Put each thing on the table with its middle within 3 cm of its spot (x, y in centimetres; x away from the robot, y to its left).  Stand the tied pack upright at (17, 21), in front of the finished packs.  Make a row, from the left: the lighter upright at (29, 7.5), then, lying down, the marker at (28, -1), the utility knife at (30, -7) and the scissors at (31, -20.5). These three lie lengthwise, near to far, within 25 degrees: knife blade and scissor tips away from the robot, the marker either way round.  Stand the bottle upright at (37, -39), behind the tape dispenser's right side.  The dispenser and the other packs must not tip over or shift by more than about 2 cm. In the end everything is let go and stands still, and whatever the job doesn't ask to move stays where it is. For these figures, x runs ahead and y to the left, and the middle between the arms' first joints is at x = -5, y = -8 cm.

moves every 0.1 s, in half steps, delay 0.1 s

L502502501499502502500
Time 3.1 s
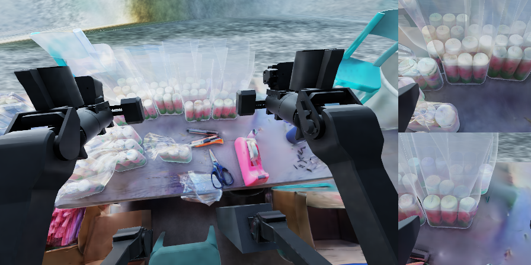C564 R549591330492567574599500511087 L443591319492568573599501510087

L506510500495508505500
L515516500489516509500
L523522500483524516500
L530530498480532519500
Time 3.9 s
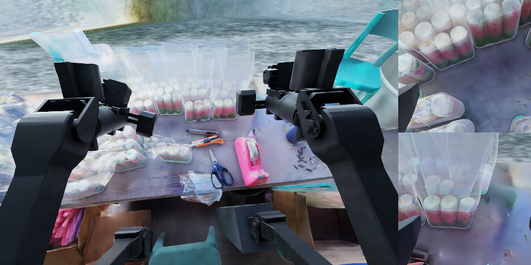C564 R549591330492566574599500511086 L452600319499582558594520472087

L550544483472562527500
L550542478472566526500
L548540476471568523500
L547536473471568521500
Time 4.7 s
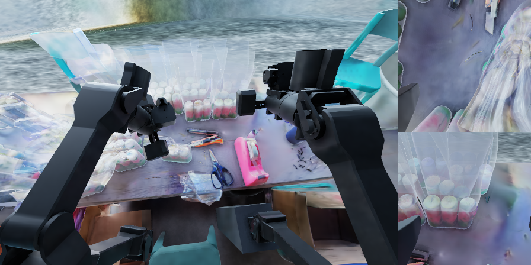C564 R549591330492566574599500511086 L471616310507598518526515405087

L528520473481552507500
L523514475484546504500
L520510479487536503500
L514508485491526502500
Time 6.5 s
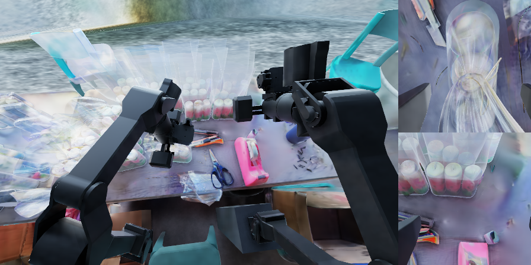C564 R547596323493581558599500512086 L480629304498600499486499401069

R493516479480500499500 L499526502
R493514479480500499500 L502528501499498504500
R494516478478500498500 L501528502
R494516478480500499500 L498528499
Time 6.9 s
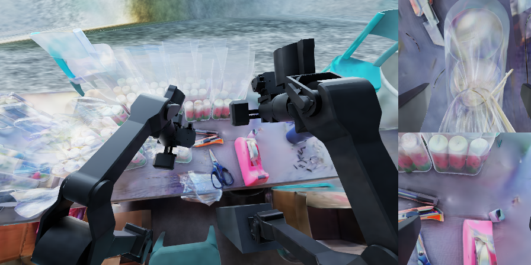C564 R545599318494589545599501512086 L480634304495600500487499401069

R495510486488500499500 L500516500
R495508488487500501500 L500516500
R495508486485500500500 L500520500
R495510486488498499500 L500518500
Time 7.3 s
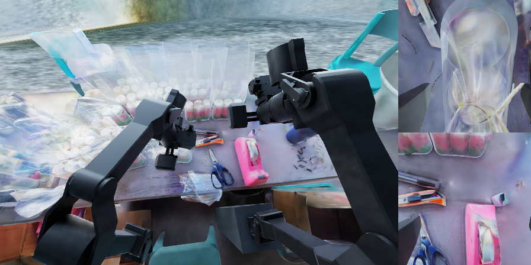C564 R545602315495593535599501512086 L480638304495600500488499401069

R495510486488498499500 L500512500
R495508486488500499500 L498510499
R495508486488500499500 L500510500
R498506491492500500500 L500506500
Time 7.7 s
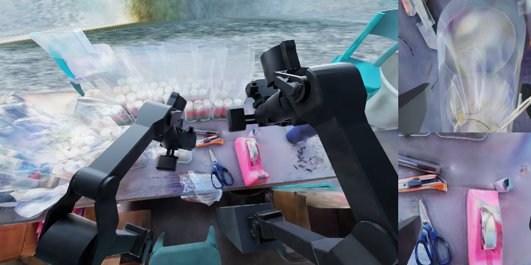C564 R544604312495596527599501513086 L480641304495600500488499401069

R499502496 L501504498500500500460
L498504499500500500460
L498504499499500502474
L500502500499502502490
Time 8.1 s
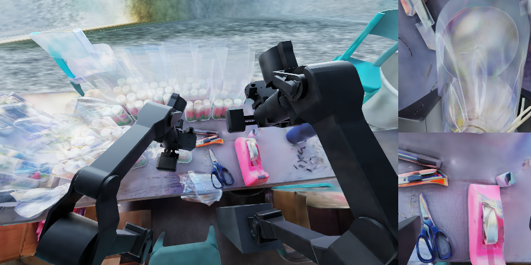C564 R544604311495597524599502512086 L480642304495600500488499401039

L501502498500500500491
L500500500500500500491
L499496498
L498492499
L500490500
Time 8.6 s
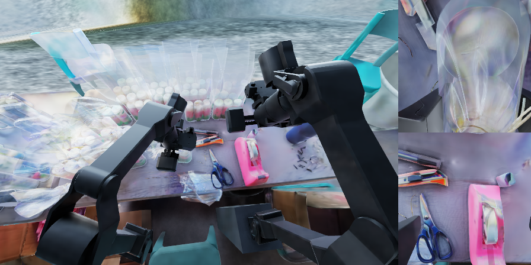C564 R544604311495597524599502512086 L480641304495600500487499401038

L501490502
L501488504
L500488500
L500488500
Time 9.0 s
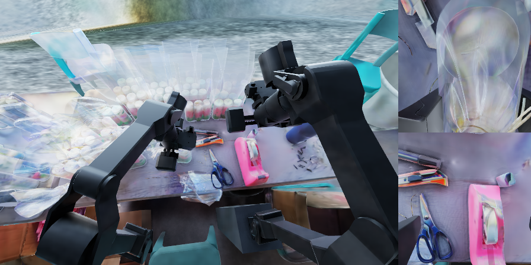C564 R544604311495597524599502512086 L480640304494600499487498401038

L501488502
L501490502
L502490501
L502488501
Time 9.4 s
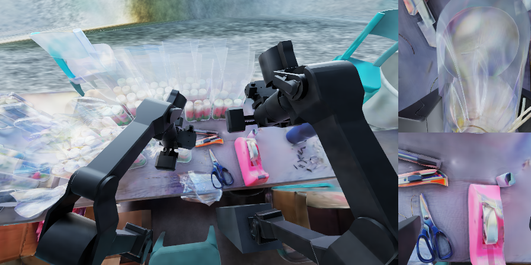C564 R544604311495597524599502512086 L480638304494600499488498401038

L499488502
L498488501
L499490502
L500494500
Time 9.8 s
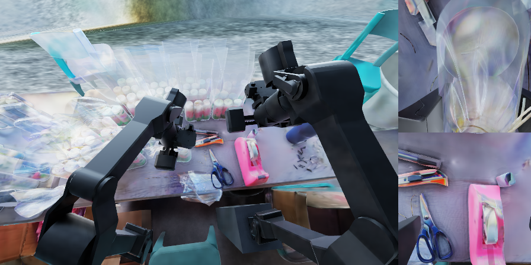C564 R544604311495597524599502512086 L480637304494600499488498401038

L500496500
hold
hold
hold
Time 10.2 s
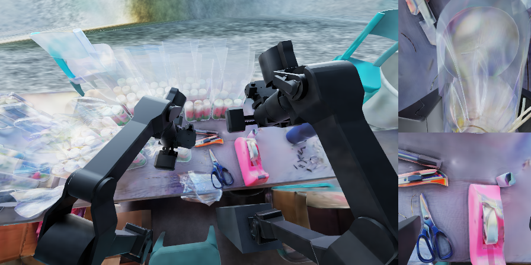C564 R544604311495597524599502512086 L480636304494600499488498401038

hold
R493508504501494498460 L494500492
R483516508503488497460 L489502480500498500490
R481520509504486495463 L487502473500496500490
R481520507504486493485 L487500473500496500490
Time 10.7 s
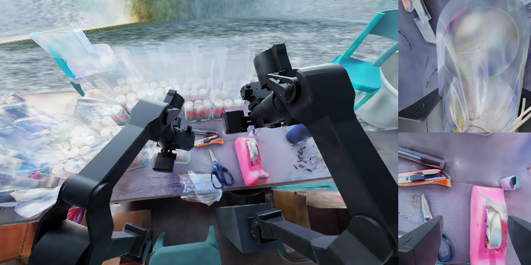C564 R541606312495597525598501517040 L478636301494600499488499401038

R481520507504486493506 L486500475500494500490
R481520507504484495500 L486502475
R483520508504484495500 L484502475500496500490
R483520510504484495500 L486502475
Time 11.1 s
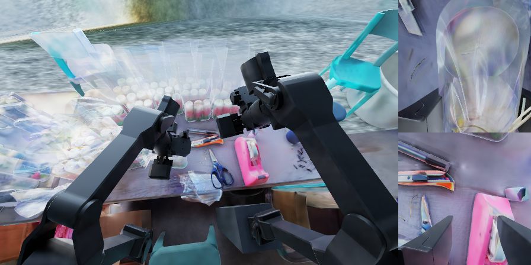C564 R537610314496596527596496528035 L476636296495600499492499400038

R481520509504486495500 L486502475500496500490
R481520509502486494500 L485502473500494500490
R481520507502486492500 L486500475
R481522507504484493500 L486502475500496500490
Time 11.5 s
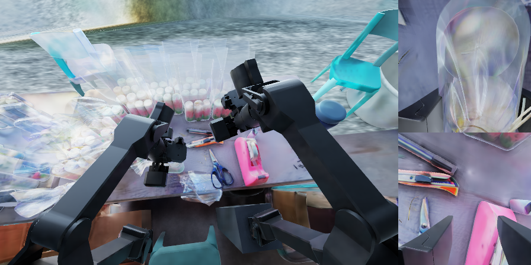C564 R534614316497596528592492537035 L473636291495600500494499400038

R481520509504484493500 L486502475498496499490
R481522507504484495500 L485502473498494499490
R481520509504486495500 L485502473
R481520509504486495500 L484502475499496502490
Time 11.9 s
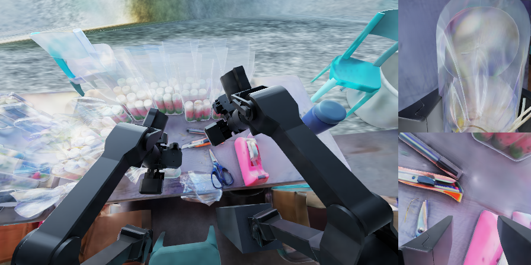C564 R530618318497595530587487547035 L470636286495600499497499400038

R481518509504484493500 L484500475
R481522507502484492500 L484502475500496500490
R481520509504484495500 L484502477500494500490
R479520507504484495500 L482502476
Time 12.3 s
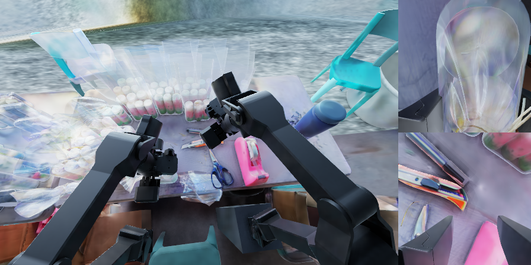C564 R526622319498595532581483556035 L467636281494600499500499400038

R481520509504484495500 L479500478500496500490
R481522507504486495500 L479500480
R481520509504486493500 L478502483500496500490
R481522507502484492500 L475502485
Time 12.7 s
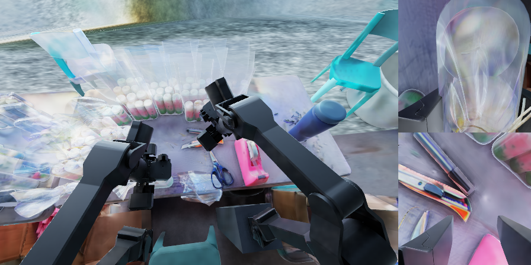C564 R522626321498594534574479564035 L462637277494600499503499400038

R481520509502484494500 L475502487500496500490
R481520507504486495500 L475502487498496499490
R479520509504486495500 L474500491
R481522507504484493500 L471500494500496500490
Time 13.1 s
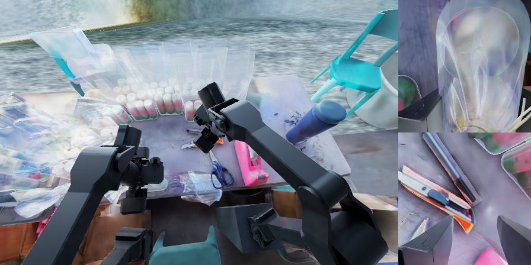C564 R518630323498593536566475571035 L457637274494600498506498400038

R483520510504484493500 L470502496
R481520509504484495500 L472502496500496500490
R481520509504486495500 L471500498
R481520507504486495500 L471500498
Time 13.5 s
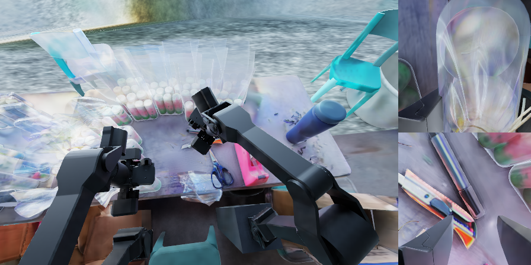C564 R514634325497593538557470577035 L451637274494600498509498400038

R479520507504484495500 L470500502500498500490
R481522509504484493500 L470502502
R481522509504486493500 L472500503500496500490
R481520507504486493500 L470500502
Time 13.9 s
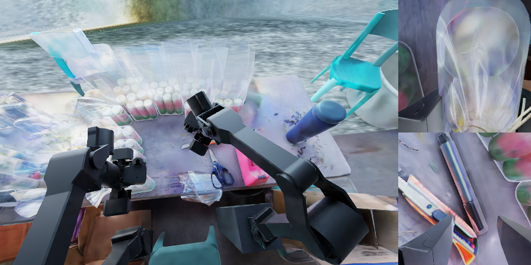C564 R510639326497592540547466582035 L445637274494600498510498401038

R481520507504486495500 L470500502
R481518509504484495500 L472500505500498500490
R488512505501490496500 L484500504
R491510504501492496500 L485502502
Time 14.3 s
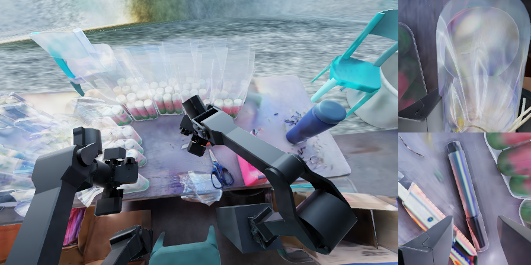C564 R506642328496591541537463585035 L440637274494600497512498401038

R488512505501490496500 L481500501500498500490
R488514505503490497500 L481500501
R488512505503490497500 L483500502
R488512505503492497500 L485500502
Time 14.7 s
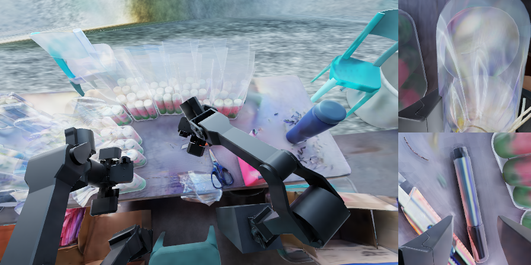C564 R504645329495591542531461587035 L436637274494600497513498401038

R490512506501492496500 L485500502500498500490
R491510504501492496500 L487500501
R491506504502494499500 L487500501
R493506504502494499500 L489500501
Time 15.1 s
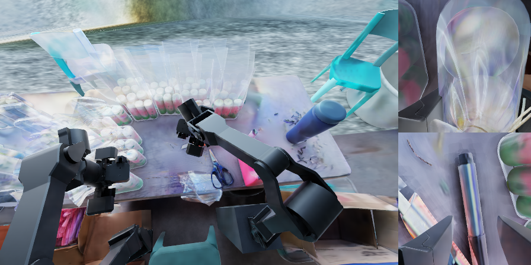C564 R502647329495590543526460588035 L433637274495600497514498401038

R493506504 L489500501
R493508502501496498500 L491502502500498500490
R495508503501496498500 L491500502
R493506504501494496500 L491500502
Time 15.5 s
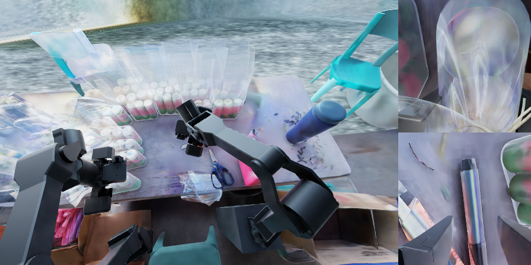C564 R501648330494590543523459588035 L431637274495600497515498401038

R493506502501494496500 L494500500
R493504502
R493506504502496499500
R493504504502494499500
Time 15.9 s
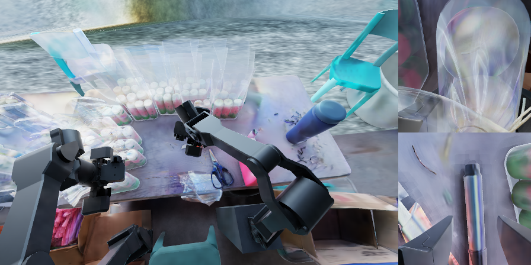C564 R499650330495590544519458589035 L430637274495600497515498401038

R493506502501494498500
R493506502501494498500
R495502503
hold
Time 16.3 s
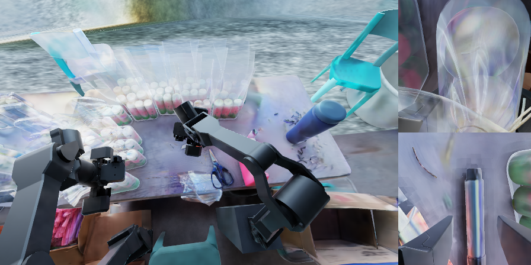C564 R498651331494590544516457589035 L430637274495600497515498401038

hold
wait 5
R503510505 L497506510
R505518512 L499510518
R509524513 L500512523
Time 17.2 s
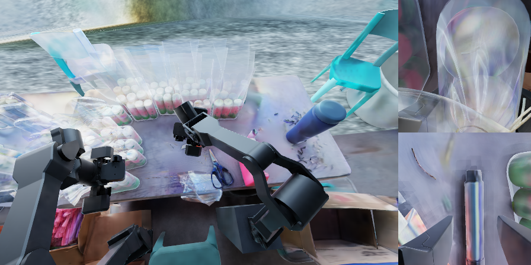C564 R498652332494589544515457589035 L430638276495600497515498401038

R509524513 L499512520
R505522512 L499512520
R505522514 L498512522
R502520509 L500512515
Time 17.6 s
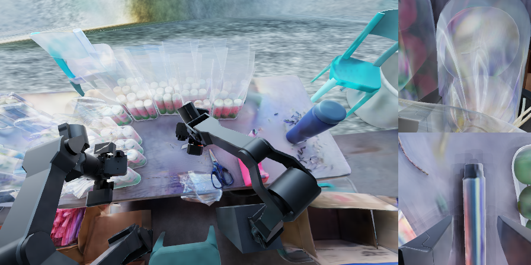C564 R500657334494589544515457589035 L430640280495600497515498401038

R500516506 L499512504
R500510506500500500491 L501510498500500500514
R499510504500500500491 L503508497498500499511
R501510502498500499480 L501506498498500499508
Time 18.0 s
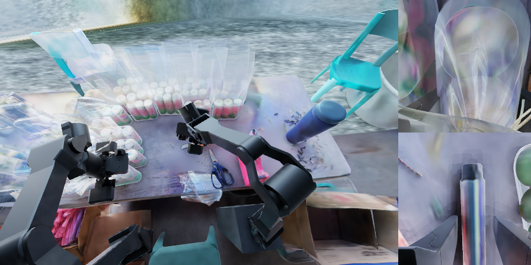C564 R500659336494589545515456589025 L430642281494600498515499401047

R501506502498500499484
R502502501500500500491 L500492500
R500498500500500500494 L502484499
R501500498498500499494 L500486500
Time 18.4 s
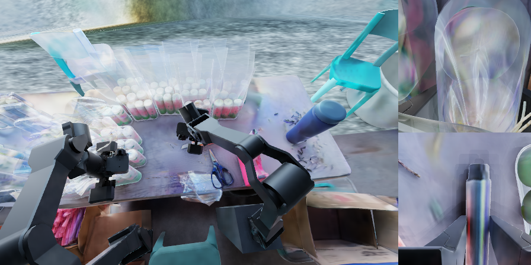C564 R500659336494589545515457589014 L430641281494600497515498401049

R502502499498500499494 L500486500
L500484500
L501486498
R502494494 L500484500
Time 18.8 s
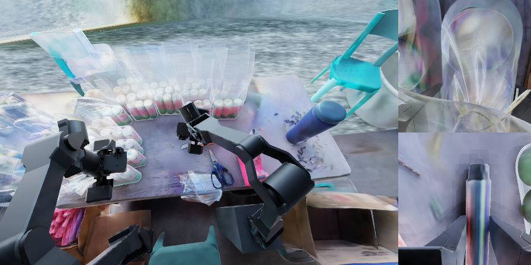C564 R500659336494590544515457589014 L430638281494600497515498401049

R499484489 L500480500
R497478489 L500476500
R497474489 L500476500
R496472491 L500476500
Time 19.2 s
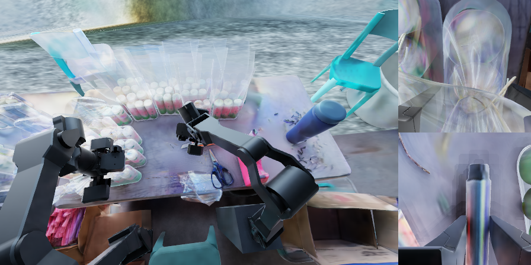C564 R500657334494590543514458590014 L430634281495600497515498401049

R496474491 L500476500
R499482498 L501486498
R500492500 L500494500
hold
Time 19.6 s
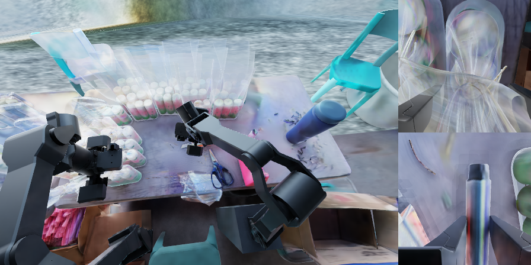C564 R499653332494590543514458590014 L430631281494600497515498401049

hold
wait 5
R491498495499516502490 L496490499502498501500
R482494491496532505490 L494480500506498502500
R477490487494538507490 L491474502508496502500
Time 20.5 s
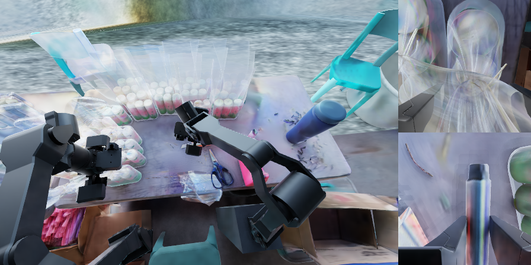C564 R498652332496590544521458588014 L429629281494600498515499401049

R478488490495538505490 L491474502505498504500
R478490490495538505490 L493474502505498504538
R478492488495538505490 L493474502505498504538
R478492488496538507490 L491474502508496502524
